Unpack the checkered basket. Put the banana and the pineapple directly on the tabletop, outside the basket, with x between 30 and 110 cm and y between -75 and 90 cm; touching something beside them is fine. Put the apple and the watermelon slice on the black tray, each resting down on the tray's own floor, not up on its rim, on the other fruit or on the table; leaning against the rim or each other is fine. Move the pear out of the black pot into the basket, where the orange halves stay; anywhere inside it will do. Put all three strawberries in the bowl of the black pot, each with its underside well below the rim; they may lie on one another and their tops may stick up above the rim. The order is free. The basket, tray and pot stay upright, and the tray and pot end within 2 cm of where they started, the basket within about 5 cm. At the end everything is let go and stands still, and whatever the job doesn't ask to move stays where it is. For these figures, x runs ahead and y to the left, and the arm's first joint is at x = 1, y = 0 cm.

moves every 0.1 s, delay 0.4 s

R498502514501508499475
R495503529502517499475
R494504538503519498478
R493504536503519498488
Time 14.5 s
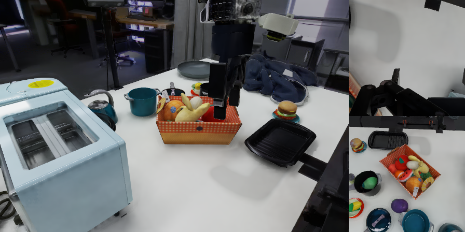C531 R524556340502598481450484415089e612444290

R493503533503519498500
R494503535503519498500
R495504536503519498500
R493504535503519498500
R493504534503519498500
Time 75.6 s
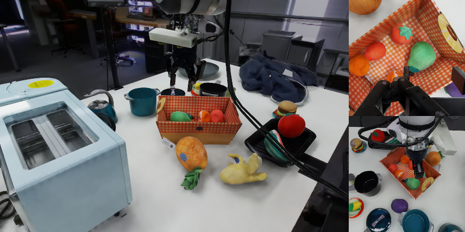C531 R502571407491599496414494551064e566468312

R502508494499495503500
R502507495499496502500
R501507495500495502500
R502510493500495502500
R502508495500496502500
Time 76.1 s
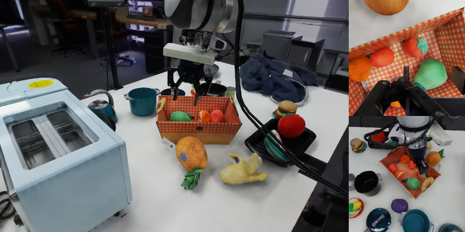C531 R505581400486599491406489533064e569465312

R501505496499497502500
R501505497499497501500
R501506496499497501500
R501507496500497501500
R501504499
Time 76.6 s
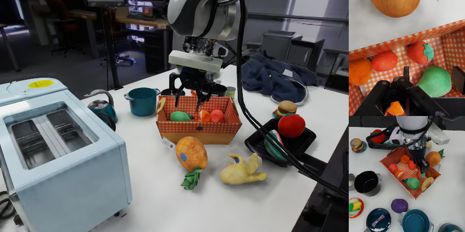C531 R506584397484598490404487526064e570465312

hold
hold
hold
hold
hold
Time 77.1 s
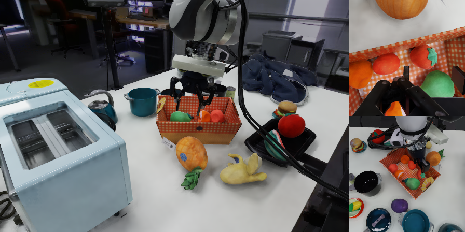C531 R507587396483598489403486522064e570465313

hold
R498513498
R495525496
R496523498
R496519499
R496512499
R497517498
R497516500
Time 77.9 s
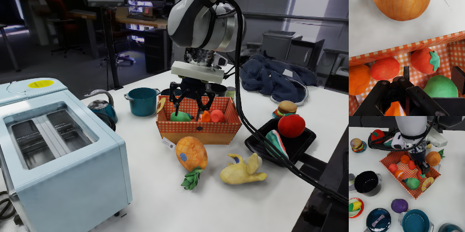C531 R506594394484598489403487522064e568467314

R497510500
R498507500
R498508499
R497509500
R497507500
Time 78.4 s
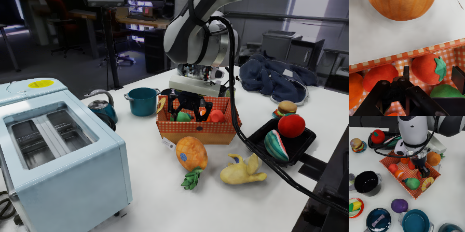C531 R504600394483598488403486522064e564471315

R498507500
R499505500
R499503500500500500460
R499501501500500500460
R499500500500500500460
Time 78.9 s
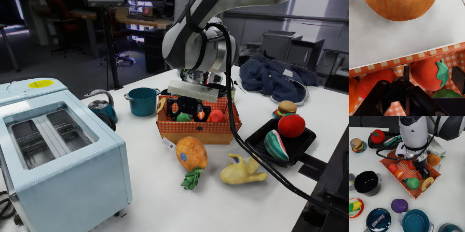C531 R504604393483598488403486522064e563473316

R500501500500500500460
R500501500500500500460
R500501500500500500460
R500500500500500500460
hold
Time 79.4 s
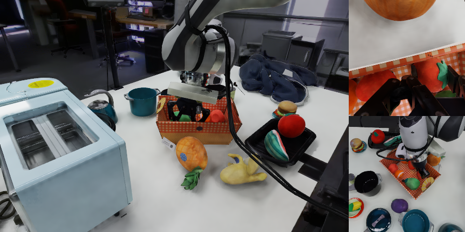C531 R503605393483598488403486522044e563473316

hold
R505483506
R510465511
R514452513
R514453510
R514460510
R513460510
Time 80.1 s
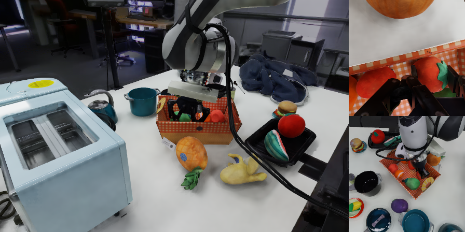C531 R505599396483598489403486522044e565471316

R508474506
R503491500
R500505498
R500503499
R501498500
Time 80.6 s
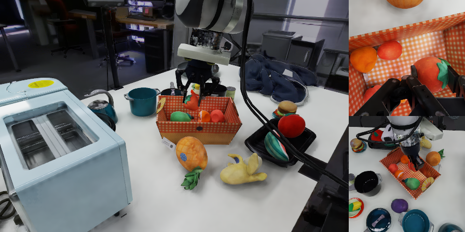C531 R511577402482598488404485522044e573464314

R501498500
hold
hold
hold
R505487509
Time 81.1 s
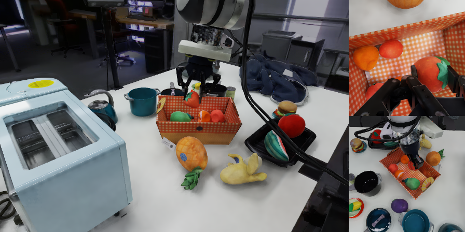C531 R511579401483598488403486522044e574463314

R510473519500501500490
R515476528500505498490
R516491530501508496490
R514508531502507495490
R512509532502506496490
R515505532501506497490
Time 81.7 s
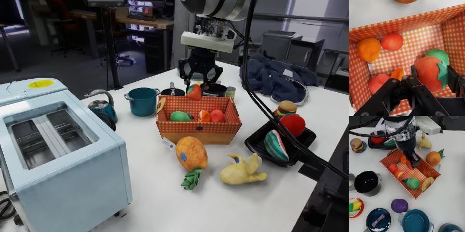C531 R514570408483598489404486525044e575463316

R515506531501506498490
R513509530501505498490
R512510531501505497490
R513509531501505497490
R513508531501505498490
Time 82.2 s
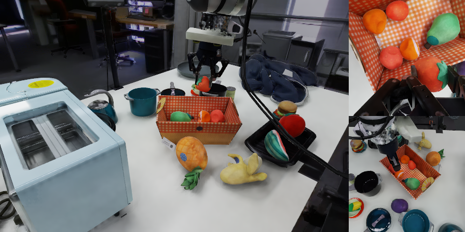C531 R523574423489599494407492537044e572469323

R513509531501506498490
R513510531501506497490
R512511531501506497490
R513512530501507497490
R513512530501507497490
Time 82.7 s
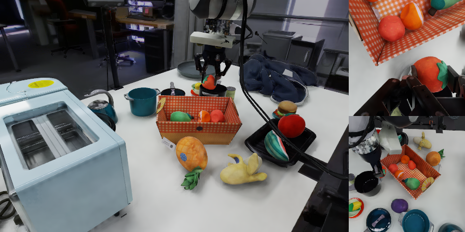C531 R530579439493600497411495546044e570478332

R512513529501506497490
R505509518500503499490
R503513512
R503515509500501500490
R504519510
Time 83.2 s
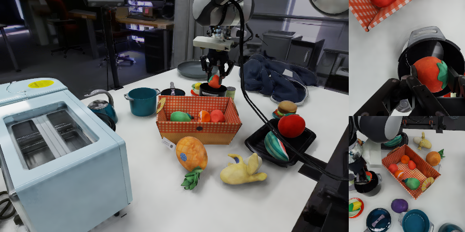C531 R538585454499600500417499556044e570489341

R501518507
R498512502
R499509501
R499510501
R499510501
